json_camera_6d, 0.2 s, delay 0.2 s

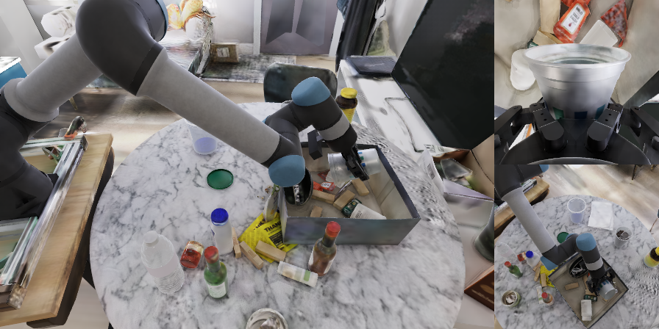R 321 7 735, 63 61 48, 12 -68 72, 75. Camera 623, 0 -72 -69
{"arm": {"position": [0.321, 0.007, 0.735], "rotation": [-0.765, 0.400, 0.504, 0.117, -0.684, 0.720], "gripper": 0.075}}

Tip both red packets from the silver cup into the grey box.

{"arm": {"position": [0.318, -0.005, 0.729], "rotation": [-0.708, 0.456, 0.539, 0.112, -0.682, 0.723], "gripper": 0.075}}
